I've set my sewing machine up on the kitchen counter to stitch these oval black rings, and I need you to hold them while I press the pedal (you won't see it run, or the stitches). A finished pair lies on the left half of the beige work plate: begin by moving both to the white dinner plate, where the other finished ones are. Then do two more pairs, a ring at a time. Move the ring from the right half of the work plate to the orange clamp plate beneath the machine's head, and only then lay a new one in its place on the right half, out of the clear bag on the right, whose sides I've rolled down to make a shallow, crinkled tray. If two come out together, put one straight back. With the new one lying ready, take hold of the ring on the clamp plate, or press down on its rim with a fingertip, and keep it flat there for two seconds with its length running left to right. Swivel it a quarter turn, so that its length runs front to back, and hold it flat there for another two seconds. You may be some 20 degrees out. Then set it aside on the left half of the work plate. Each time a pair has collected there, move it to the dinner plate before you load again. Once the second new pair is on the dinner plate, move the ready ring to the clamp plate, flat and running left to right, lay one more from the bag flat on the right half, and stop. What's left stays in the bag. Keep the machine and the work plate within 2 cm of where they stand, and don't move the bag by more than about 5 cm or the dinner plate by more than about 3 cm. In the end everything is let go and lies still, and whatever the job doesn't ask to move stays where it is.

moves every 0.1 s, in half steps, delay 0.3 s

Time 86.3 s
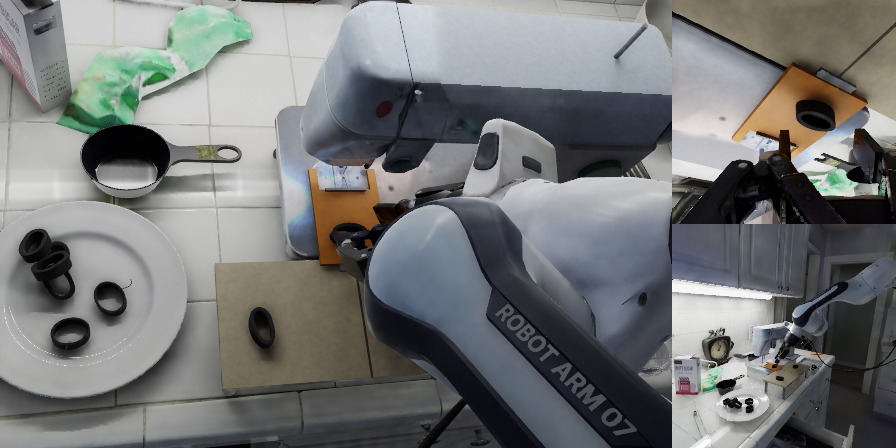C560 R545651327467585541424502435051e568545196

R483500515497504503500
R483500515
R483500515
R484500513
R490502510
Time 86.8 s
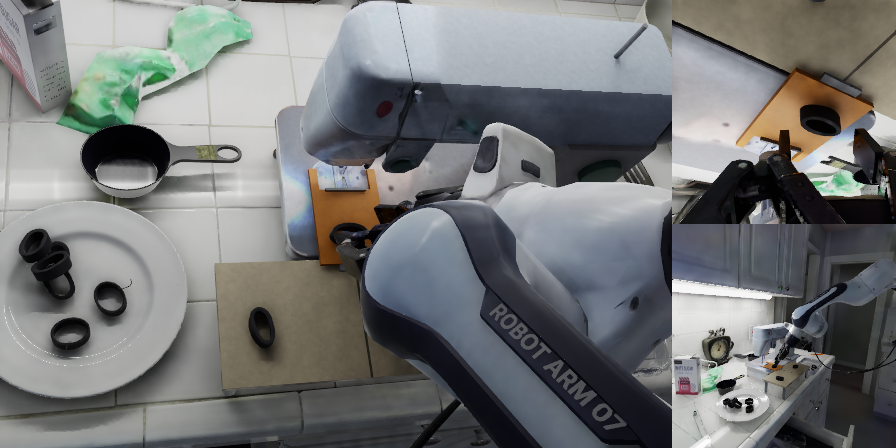C560 R545652327468585542422501437051e568545196

R496502505
hold
R504500498
R505500497
R504500495
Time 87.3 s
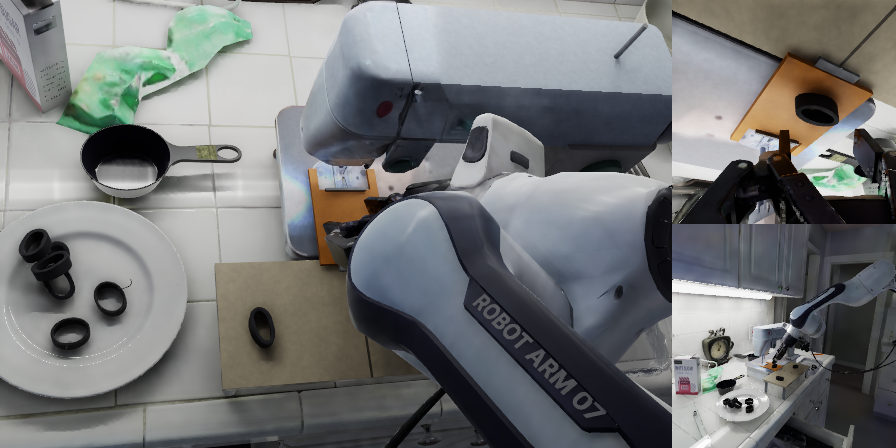C560 R543651329467585542421500438051e567546198

R504500495
R504498495
R503498497
R501498496
hold
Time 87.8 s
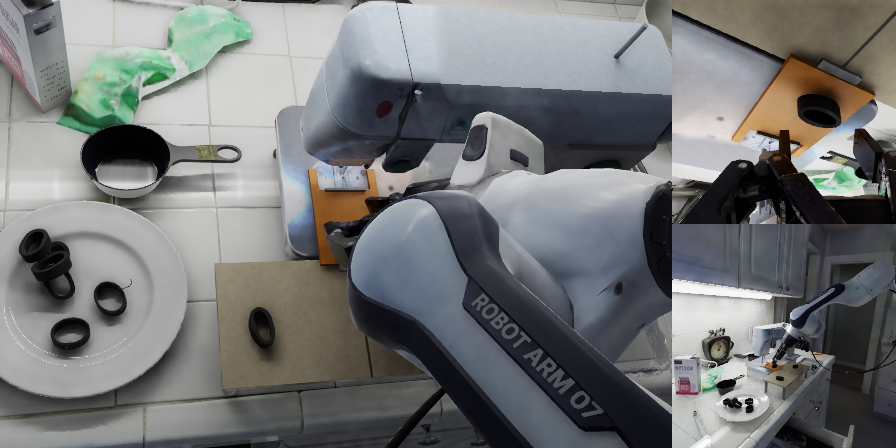C560 R543652329467585541421500438051e567547198

hold
R500508497500502500500
R501520496500504500500
R501526496
R501532496
R501528498
R500522500
R500514503
R500510503506504499500
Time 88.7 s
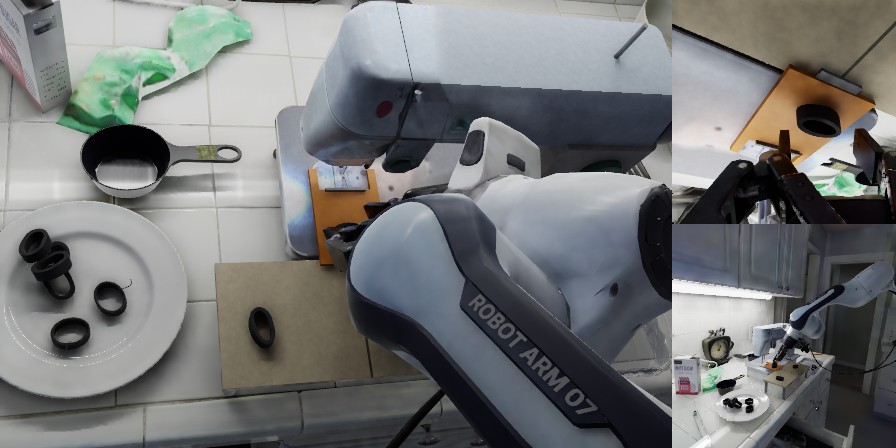C560 R543654329467586540421499438051e567547199

R500508503506504499500
R500506503
R499508502
R497506500
R496504499
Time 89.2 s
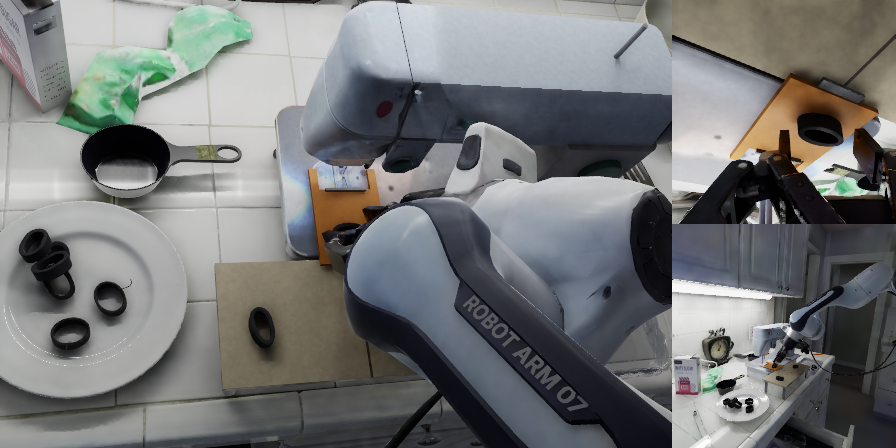C560 R543656329468586540421499439051e567548199

hold
R500500500502498501460
R502498501502498501460
R503500500500498500460
R503500500500498500463
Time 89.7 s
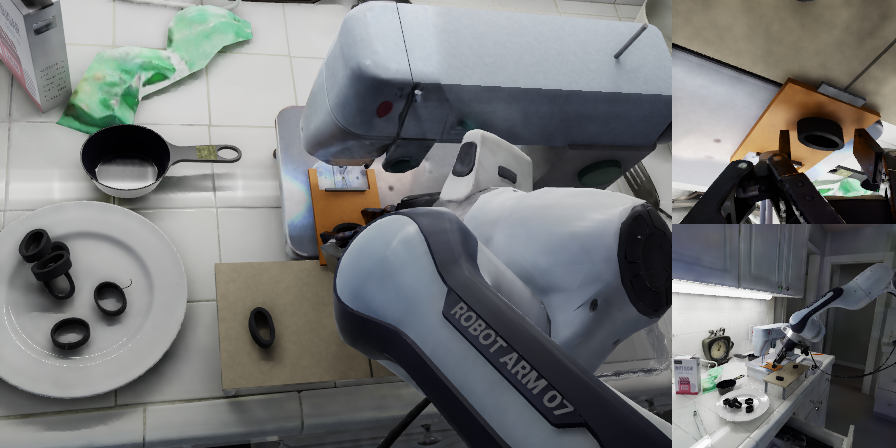C560 R543657329468585542420500440050e567548200

R503502500500498500468
R503502500500498500468
R501502498500498500468
hold
hold
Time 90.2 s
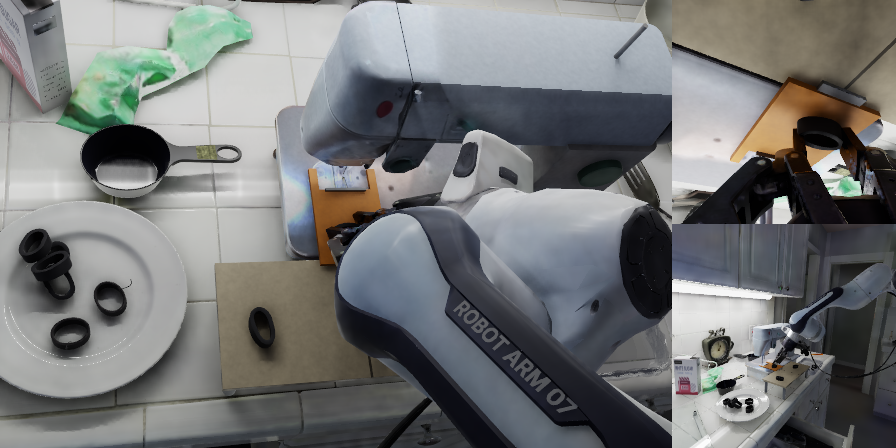C560 R543657329468585542420500440032e567548200

hold
hold
hold
hold
R500502500
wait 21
R502484501
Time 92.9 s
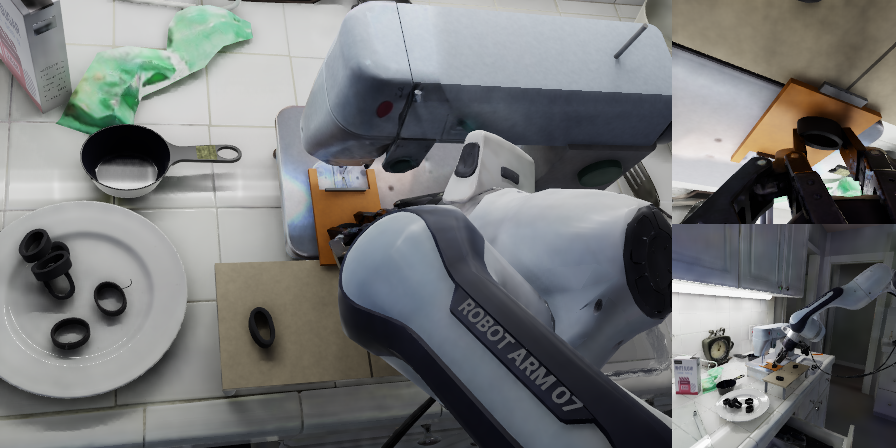C560 R543657329468585542420500439032e567548200

R502466501
R502466501
R502466501
R504468501
R506470502
R507470501
R507470501
R506474499
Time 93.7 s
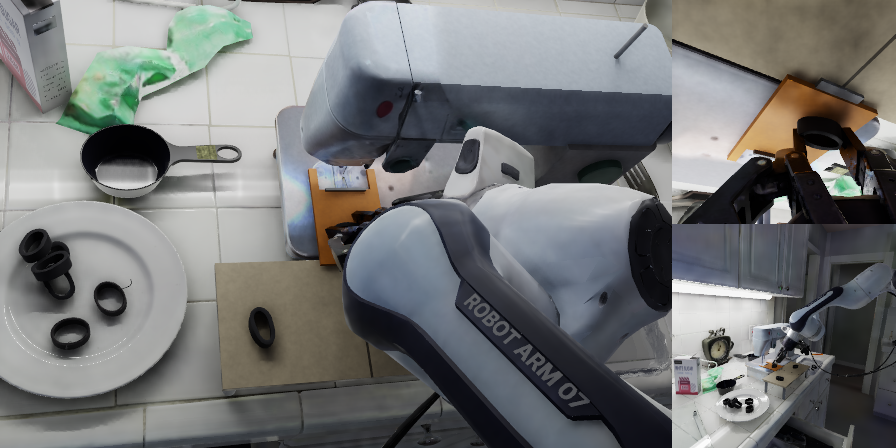C560 R543656329466585541421498439032e567548200

R504482498
R501492496
R499502494
R498506493
R499506494
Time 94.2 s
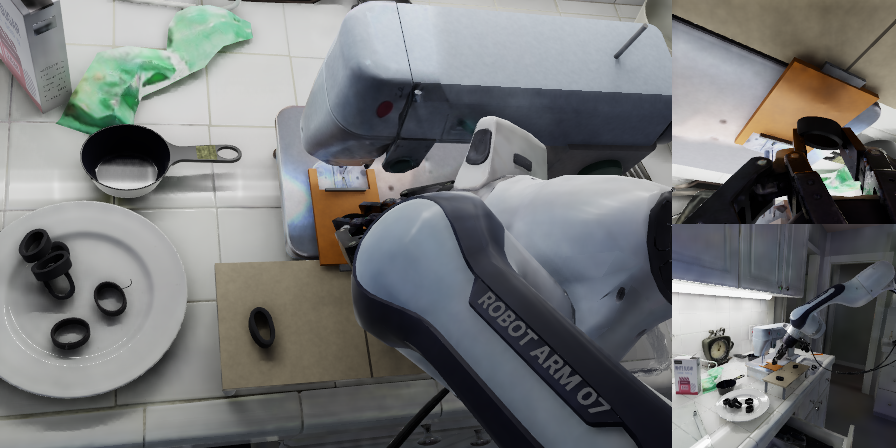C560 R544652330467584542421500439032e567547198

R500504497
hold
hold
hold
hold
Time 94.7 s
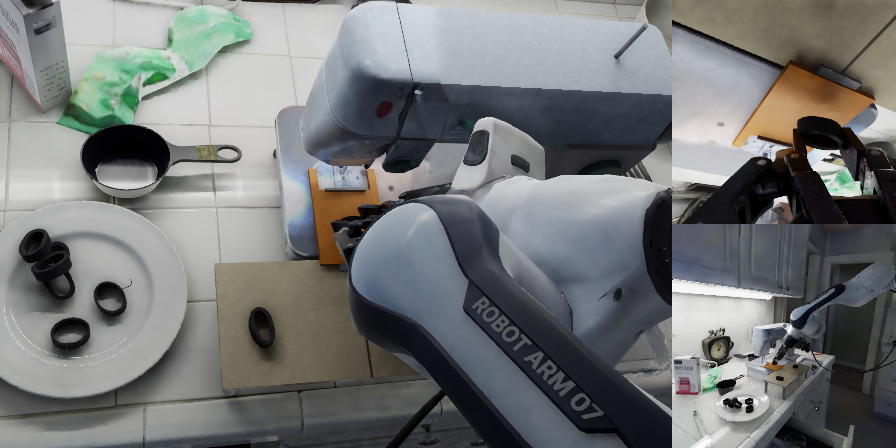C560 R543652329467585542421499439032e567546198

R502502501500506500490
R502504501500512500490
R502506501501526498490
R499504502501536498490
R497504500501546498490
R497502497503550500490
R500500497503554500490
